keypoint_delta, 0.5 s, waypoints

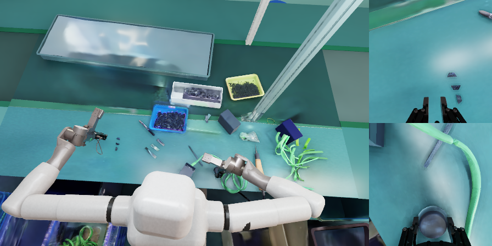R 215 1231 200, -14 99 7, 45 0 89, 48. L -455 1147 387, 11 94 32, 94 0 -34, 19. Camera 1250, 1 93 38, 100 -1 0

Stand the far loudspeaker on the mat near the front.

R500469502506500518490500485 L501500499503500499494500502
